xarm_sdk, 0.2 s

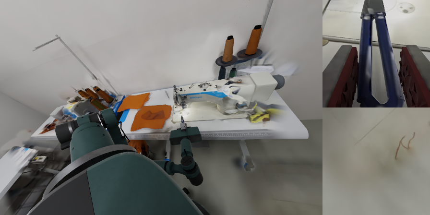R 555 -399 -184, 48 1 -88, -4 -100 -3, 86. L 487 332 69, 56 66 -50, 76 -65 0, 20. Base. Head 52 56. Camera 288 41 644, 26 66 -71, 72 -62 -31
right.set_servo_cartesian([554.7, -398.8, -184.3, -178.0, -28.8, -3.0])
right.set_gripper_position(850)
left.set_servo_cartesian([487.4, 331.6, 69.0, 179.9, -60.3, 49.6])
left.set_gripper_position(197)
base.move(0.0, 0.0, 0.0)
head.move(51.6, 56.0)

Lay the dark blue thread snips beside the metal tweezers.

right.set_servo_cartesian([554.8, -398.7, -184.4, -178.1, -28.8, -3.0])
left.set_servo_cartesian([454.7, 381.7, 71.8, 180.0, -59.9, 47.9])
left.set_gripper_position(0)
base.move(0.0, 0.1, 0.0)
